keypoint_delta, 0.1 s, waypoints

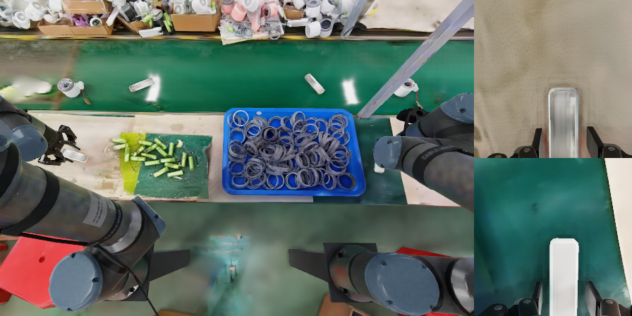R 505 735 282, -1 100 0, 96 1 -30, 46. L -593 735 299, 0 100 0, 29 0 96, 47. Camera 755, -1 93 36, 100 1 0

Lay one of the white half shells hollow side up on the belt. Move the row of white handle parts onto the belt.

R500505501505501498497500501 L502502498489501461512501539
